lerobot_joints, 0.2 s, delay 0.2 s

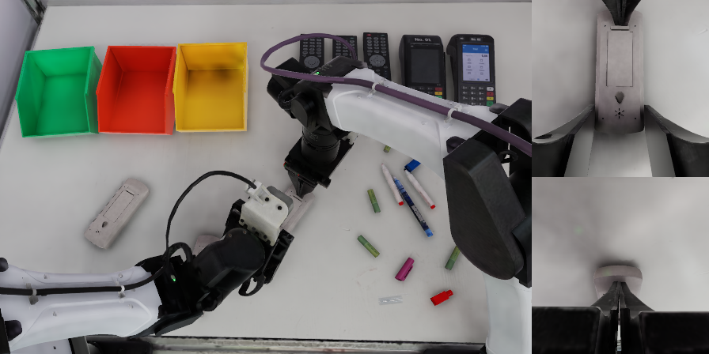R joints 39 123 94 -61 -1 74, 289 -31 28, -1 0 -100, -57 -82 1, 0. L joints -63 89 24 27 -23 -16, 204 31 22, 68 -47 -56, -57 -82 -1, 49. Camera 1 3 703, 42 4 -91, 2 -100 -4
{"right_j1.pos": 38.6, "right_j2.pos": 123.3, "right_j3.pos": 93.7, "right_j4.pos": -61.2, "right_j5.pos": -0.5, "right_j6.pos": 73.5, "right_grip.pos": 0, "left_j1.pos": -63.0, "left_j2.pos": 88.6, "left_j3.pos": 23.8, "left_j4.pos": 26.6, "left_j5.pos": -23.2, "left_j6.pos": -15.9, "left_grip.pos": 56}

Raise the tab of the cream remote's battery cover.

{"right_j1.pos": 39.3, "right_j2.pos": 122.1, "right_j3.pos": 93.4, "right_j4.pos": -61.5, "right_j5.pos": -1.7, "right_j6.pos": 74.2, "right_grip.pos": 0, "left_j1.pos": -63.0, "left_j2.pos": 88.7, "left_j3.pos": 24.3, "left_j4.pos": 25.2, "left_j5.pos": -23.2, "left_j6.pos": -16.0, "left_grip.pos": 34}
